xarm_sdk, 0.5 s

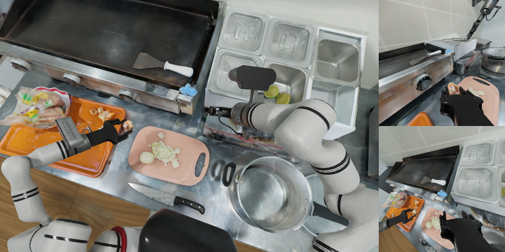R 431 29 328, 35 46 -81, 42 -85 -31, 57. L 331 328 185, 72 -53 -45, -64 -75 -14, 41. Camera 146 20 901, 34 11 -93, 31 -95 0
right.set_servo_cartesian([431.1, 29.4, 328.2, -159.2, -29.3, 15.4])
right.set_gripper_position(775)
left.set_servo_cartesian([330.5, 328.4, 184.9, -162.1, -62.0, -56.5])
left.set_gripper_position(548)

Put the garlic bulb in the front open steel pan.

right.set_servo_cartesian([422.8, 43.9, 328.8, -157.6, -29.2, 16.4])
right.set_gripper_position(787)
left.set_servo_cartesian([339.0, 304.2, 205.9, -155.4, -63.4, -68.2])
left.set_gripper_position(465)
